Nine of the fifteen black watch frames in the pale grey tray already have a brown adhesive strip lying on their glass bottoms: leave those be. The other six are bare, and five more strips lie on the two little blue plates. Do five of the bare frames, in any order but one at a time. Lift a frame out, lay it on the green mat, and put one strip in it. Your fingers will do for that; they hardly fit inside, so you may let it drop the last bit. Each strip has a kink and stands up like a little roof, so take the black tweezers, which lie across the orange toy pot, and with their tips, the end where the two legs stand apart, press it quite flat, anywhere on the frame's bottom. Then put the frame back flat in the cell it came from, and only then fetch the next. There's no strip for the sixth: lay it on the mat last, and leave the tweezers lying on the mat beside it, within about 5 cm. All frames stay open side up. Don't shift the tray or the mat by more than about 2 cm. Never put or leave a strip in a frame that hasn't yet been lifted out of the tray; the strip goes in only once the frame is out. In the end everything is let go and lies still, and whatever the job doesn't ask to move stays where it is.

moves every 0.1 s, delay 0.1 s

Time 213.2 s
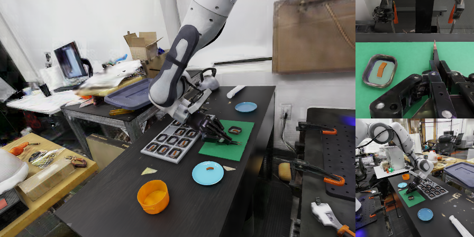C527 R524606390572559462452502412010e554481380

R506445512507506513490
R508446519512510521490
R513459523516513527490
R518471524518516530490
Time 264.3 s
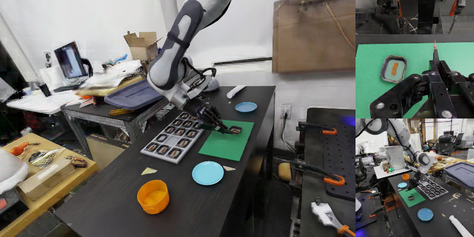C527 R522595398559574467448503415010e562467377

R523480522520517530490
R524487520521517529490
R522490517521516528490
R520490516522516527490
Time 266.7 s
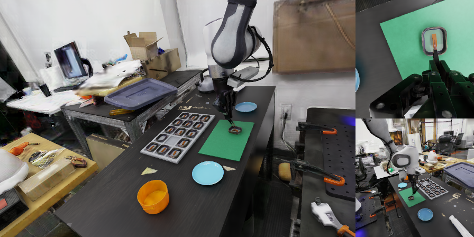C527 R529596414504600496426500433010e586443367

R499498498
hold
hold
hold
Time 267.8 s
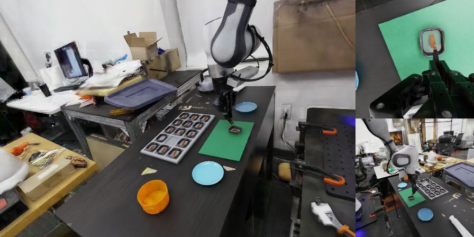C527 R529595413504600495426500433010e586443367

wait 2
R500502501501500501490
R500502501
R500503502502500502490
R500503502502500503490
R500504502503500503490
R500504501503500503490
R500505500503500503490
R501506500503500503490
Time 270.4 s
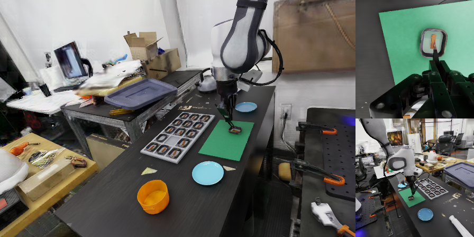C527 R529598412496600501441499419010e587443367

R502506501
R502506502
R502506502
R503506502500504500490
R503506503500509500490
R504506503500514500490
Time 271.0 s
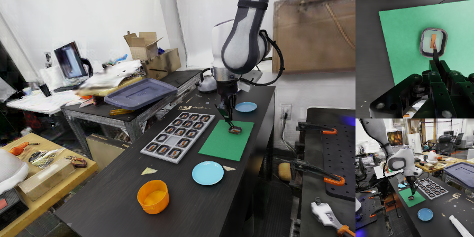C527 R529598412496600502440499420010e587443367

R504506503500518500490
R504506503500519500490
R504506502500519500490
R504506501500520500490
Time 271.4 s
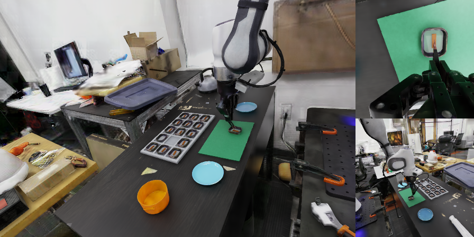C527 R530598413496600502428498430010e587443367

R504506501500520500490
R503506500500515500490
R503506499500510500490
R502506498500506500490
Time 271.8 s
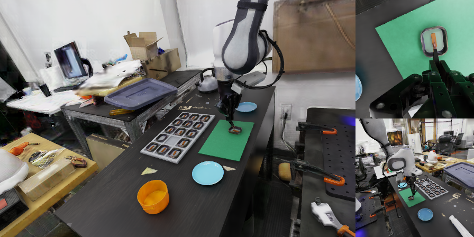C527 R530598414496600503420498440010e586443367

R502506498500505500490
R502506498500504499490
R502506498500504499490
R502506498500503499490
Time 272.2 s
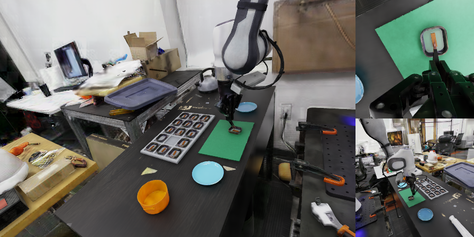C527 R530598414496600503419498441010e586443367

R502506498500503500490
R502506498500503500490
R501504499500503500490
R501502500500503499490
R501497500500503499490
R501492500500503499490
R501487500
R501483499
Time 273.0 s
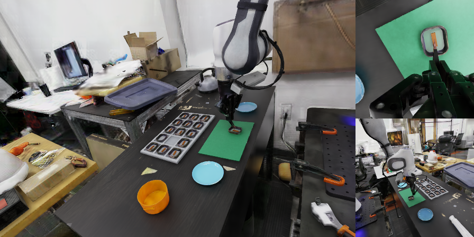C527 R530597414496600503419499442010e586442366

R500479497499502499490
R500476495498502498490
R498480489492498494490
R496485483487495490490
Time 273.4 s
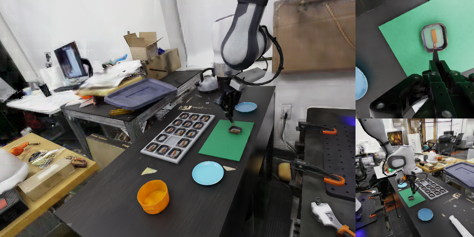C527 R531593414498600502419499442010e588441364

R490489478481490485490
R485492476477487482490
R482495475474486479490
R479500476473486478490
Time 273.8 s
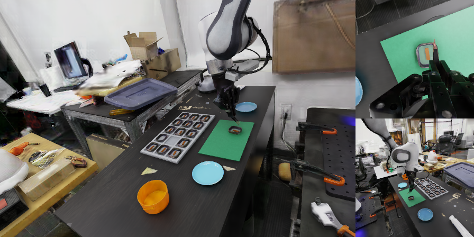C527 R532590407514598486425501434010e587442364

R477505476474485476490
R476508476474485475490
R476514476476484473490
R477518479478484471490
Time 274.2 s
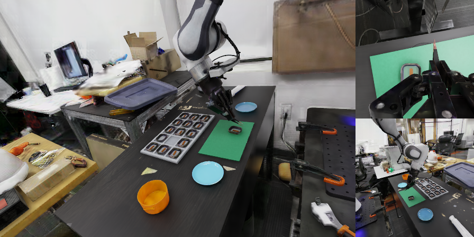C527 R529588398539586467436500423010e577450371

R480527484481485473490
R481534488485487476490
R484538495490490483490
R487537500494494488490
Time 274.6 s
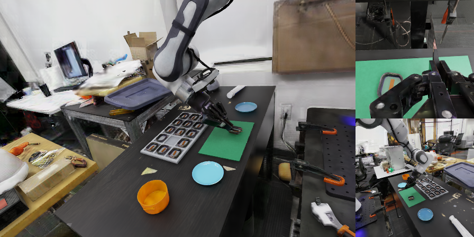C527 R526594390563566460447499415010e562467377

R490529504497496493490
R492519506499498495490
R493509506500498497490
R494502505500498497490
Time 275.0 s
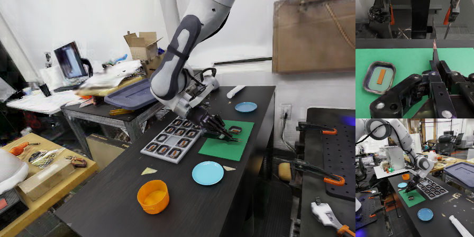C527 R525604389568560459449499414010e556479380

R495499505500498498490
R496498504500498498490
R497499503500498497490
R498499503501498497490
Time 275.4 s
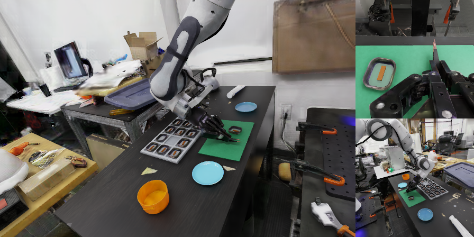C527 R524603390569560459450498414010e555480380

R498501502
R498502502
R499501501
hold
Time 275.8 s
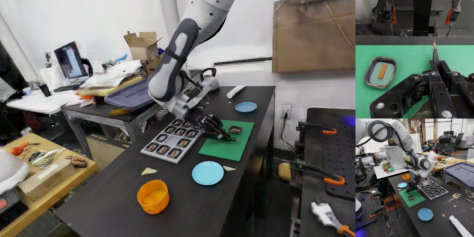C527 R523604390570559460451500413010e554481380

hold
hold
hold
hold
